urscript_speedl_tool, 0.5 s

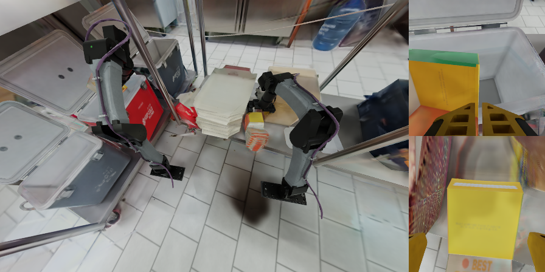R 269 580 457, -6 99 12, 100 7 -5, 92. L -436 304 477, -75 56 36, 40 -5 91, 2. Camera 716, -8 88 47, 100 10 0

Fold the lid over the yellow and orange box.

speedl(in_tool([0.000, 0.000, 0.000, 0.00, 0.00, 0.00]), a=5) # right
rq_move(0) # right
speedl(in_tool([0.000, -0.008, 0.023, 0.02, -0.08, -0.02]), a=5) # left
rq_move(255) # left
